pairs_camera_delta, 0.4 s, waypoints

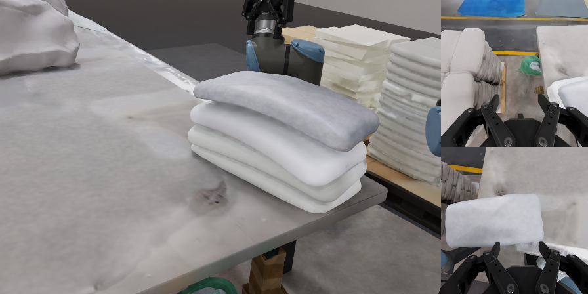R 111 -286 1147, -14 96 26, -69 -28 67, 88. L 438 -124 635, -42 90 15, -58 -39 72, 88. Camera 563, 5 -89 -45

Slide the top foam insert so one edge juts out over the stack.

R: position x=+136 y=+79 z=+15 rotation rx=+11.8 ry=-1.9 rz=-6.3
